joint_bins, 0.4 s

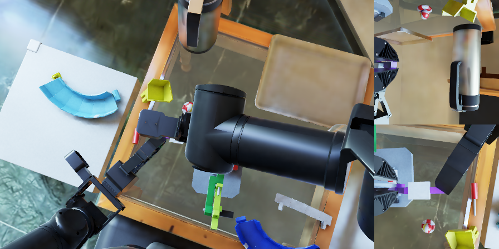R joints -64 -5 109 -86 -42 65 17, 305 35 159, -1 5 -100, 99 14 0, 15. L joints 13 17 -33 -57 100 -4 -57, 289 122 150, 90 -44 -1, 0 -1 100, 10. Camera 172 16 1086, 18 6 -98, 31 -95 0

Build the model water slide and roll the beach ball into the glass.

133 127 123 126 139 132 135 0 128 128 128 128 128 128 128 0
